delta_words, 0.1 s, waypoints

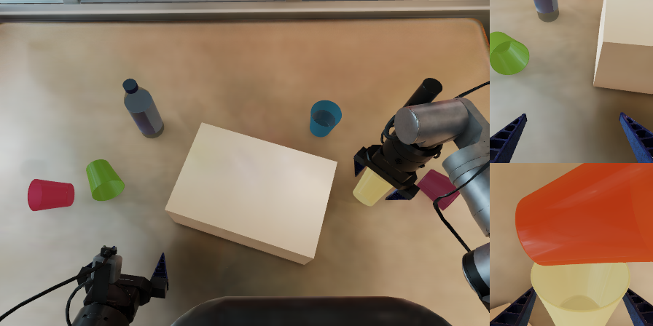R 319 815 273, -3 100 -3, 74 0 -67, 89. L -225 742 97, 9 57 82, 99 3 -13, 103. Camera 850, 0 93 38, 100 0 0

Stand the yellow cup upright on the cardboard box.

R right 1 down 2 tipaway 0 close 55
